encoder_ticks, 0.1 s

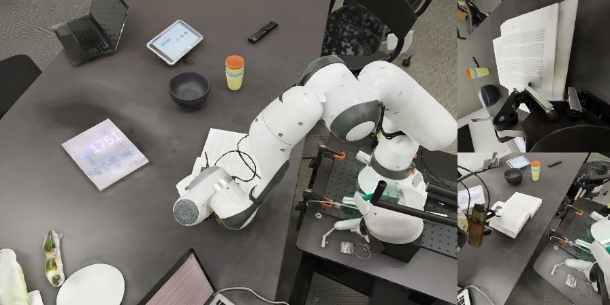R joints 51 48 -11 -97 -31 116 52, 502 279 44, 12 -65 -75, -15 74 -66, 72. Camera 152 926 1166, 26 -58 -77, -91 -41 0
2628,2589,1927,943,1696,3369,2642,72

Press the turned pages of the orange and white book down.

2629,2583,1927,935,1694,3370,2645,71
